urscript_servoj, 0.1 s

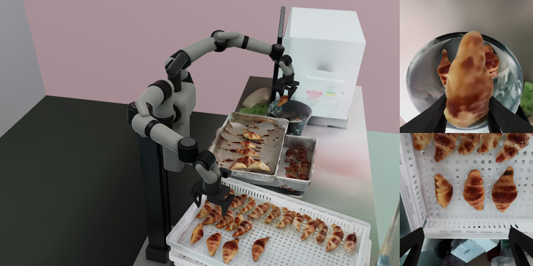R joints -92 88 -76 -68 9 -17 -90, 344 -567 365, 0 0 -100, 98 -20 0, 89. L joints -107 48 -107 -59 27 -27 -74, 500 328 320, 1 -5 -100, -93 36 -3, 38. Torso joints 707. Base. Camera 563 -1493 1318, -22 79 -56, 96 27 0
servoj([-1.6009, 1.5306, -1.3301, -1.1872, 0.1503, -0.2955, -1.5777]) # right
rq_move(3) # right
servoj([-1.8659, 0.8332, -1.8635, -1.0278, 0.4767, -0.4733, -1.2995]) # left
rq_move(147) # left
set_torso([0.707])
set_base([0.000, 0.000, 0.0000])

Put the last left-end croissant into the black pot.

rq_move(1) # right
servoj([-1.8161, 0.8354, -1.8393, -0.9574, 0.5280, -0.4079, -1.3223]) # left
rq_move(150) # left
